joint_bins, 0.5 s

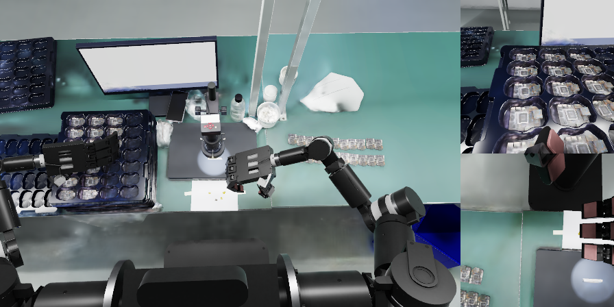R joints 147 -70 -141 -68 105 69 -62, 373 -166 222, -79 30 -54, 62 45 -65, 74, tips -31 89 163, -12 167 191, -17 191 168, -15 210 139. L joints 48 54 89 59 81 100 121, 531 500 202, -23 -28 -93, -82 57 3, 117, tips -31 -92 164, 52 -216 210, 49 -244 186, 47 -261 153. Camera 60 -48 1466, 34 -2 -94, -4 -100 1

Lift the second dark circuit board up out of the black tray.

128 128 128 128 128 128 128 162 128 128 128 128 128 128 128 128 128 128 128 128 128 129 129 125 129 127 131 244 128 128 128 128 128 128 128 128 128 128 128 128
